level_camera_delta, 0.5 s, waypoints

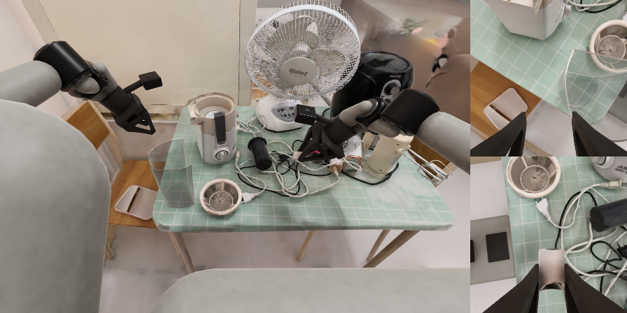R 173 423 414, -56 83 9, 15 0 99, 21. L -229 386 485, 37 90 24, 54 0 -84, 41. Base. Camera 632, 0 72 70, 100 0 0

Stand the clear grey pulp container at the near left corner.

R434496503499486498479 L443489495499501498517 B500500500
